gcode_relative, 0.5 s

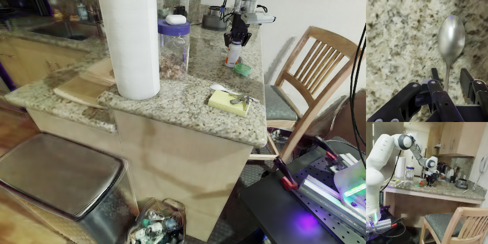R 657 0 16, -1 0 -100, 8 100 0, 33. Camera 31 620 311, 65 -38 -66, -46 -88 6

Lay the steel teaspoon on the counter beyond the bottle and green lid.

G91 G1 X1.5 Y0.7 Z73.3 A-0.3 B-0.1 C-0.5 S79.0
